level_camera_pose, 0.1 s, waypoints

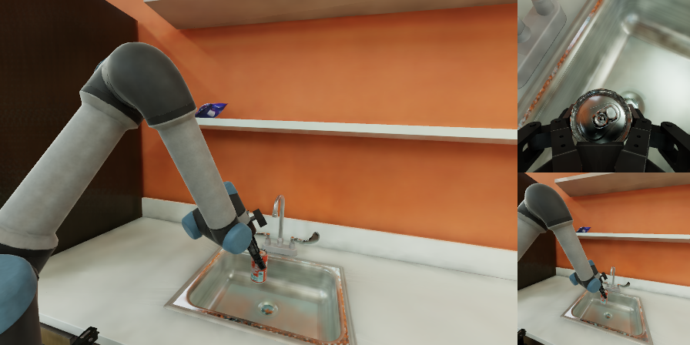R 25 431 712, 46 88 9, 20 0 -98, 54. Camera 459, 1 17 99, 100 -5 0
R506608428546588509520500402054

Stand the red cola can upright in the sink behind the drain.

R514622426545589509519500402014
